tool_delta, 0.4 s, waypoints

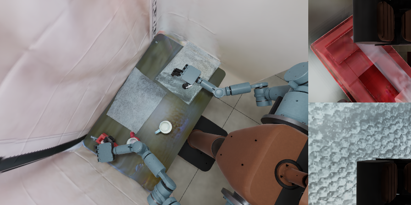R 189 1043 310, 4 100 -5, 49 -7 -87, 92, tips -75 -60 117, -101 -164 116, -77 -178 113, -14 -82 62, 5 -92 52. L -311 1017 -142, 24 97 11, -80 26 -54, 66, tips -69 69 110, -91 158 115, -59 150 113, -12 83 61, 8 92 53. Camera 1059, 0 99 14, 100 0 0

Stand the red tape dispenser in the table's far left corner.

R498502500500500500503t500500500i500500500m500500500r500500500l500500500 L498499499500500501538t492492506i492517496m484537494r500500500l500500500
